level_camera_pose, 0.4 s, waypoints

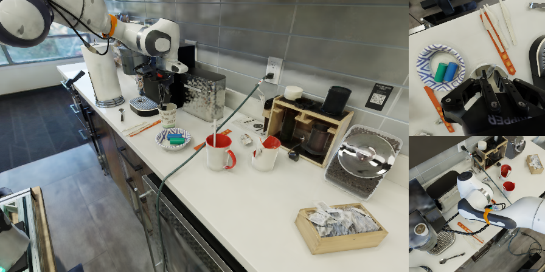R -181 398 860, -15 99 -7, -38 1 93, 22. Camera 515, 1 54 84, 100 -1 0
R455600465485599493462501593022

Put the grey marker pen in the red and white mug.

R454606466487599495462500593022
